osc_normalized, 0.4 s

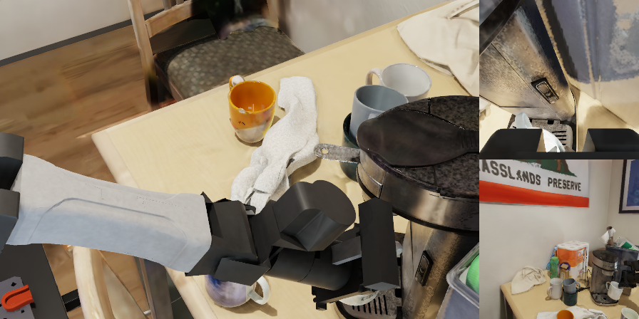R 548 -171 124, 79 -29 -55, -49 -83 -27, 9. Camera 217 -438 805, 32 59 -74, 88 -48 0

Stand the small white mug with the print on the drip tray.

[0.036, 0.016, -0.090, -0.004, -0.004, 0.009, 1.00]
